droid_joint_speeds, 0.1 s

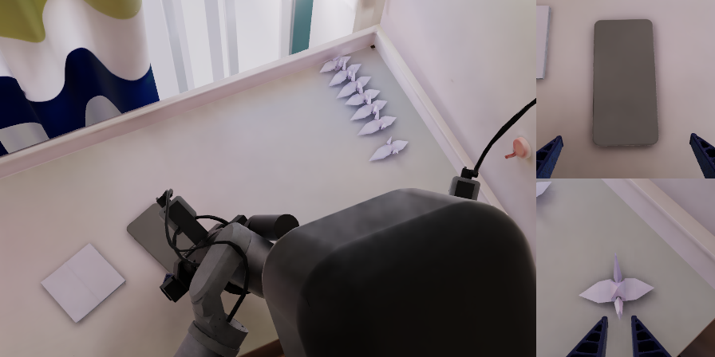R joints 17 -17 8 -131 17 75 -38, 289 -363 47, 53 -42 -73, -62 -78 0, 20. L joints -32 4 -41 -99 -16 102 21, 404 54 74, 55 22 -81, 38 -93 0, 103. Camera -15 104 1098, 43 -19 -88, -40 -91 0

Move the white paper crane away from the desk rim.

[-0.12, -0.03, -0.05, 0.26, -0.07, -0.16, 0.03, 0.81, 0.00, 0.00, 0.00, 0.00, 0.00, 0.00, 0.00, 0.00]
